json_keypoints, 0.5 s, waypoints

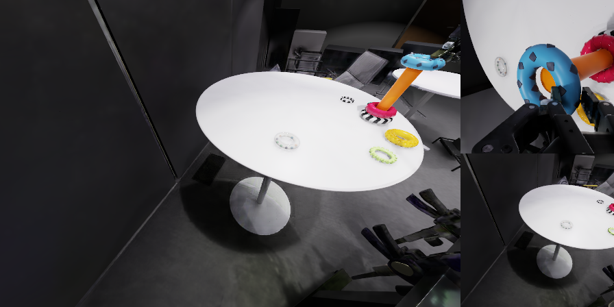R 547 -315 216, 21 67 -71, -26 -67 -70, 29. Camera 351 492 328, 62 -30 -73, -43 -90 1
{"arm": {"points": [521.9, -394.7, 301.3, 553.6, -298.3, 232.7, 541.0, -330.9, 198.6]}}

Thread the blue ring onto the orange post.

{"arm": {"points": [525.8, -394.5, 312.8, 554.6, -306.9, 235.5, 550.1, -320.2, 221.3]}}
